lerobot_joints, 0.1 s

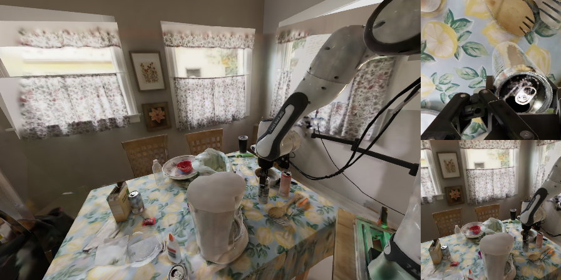R joints -1 12 -16 -144 6 157 -36, 445 -145 161, 1 -1 -100, -26 97 -1, 57. Camera 226 478 663, 63 -68 -36, -75 -66 -7
{"j1.pos": -1.1, "j2.pos": 12.4, "j3.pos": -16.0, "j4.pos": -143.8, "j5.pos": 5.9, "j6.pos": 156.9, "j7.pos": -35.8, "grip.pos": 65}

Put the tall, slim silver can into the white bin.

{"j1.pos": 0.5, "j2.pos": -1.5, "j3.pos": -17.9, "j4.pos": -142.8, "j5.pos": -2.0, "j6.pos": 142.2, "j7.pos": -29.4, "grip.pos": 64}
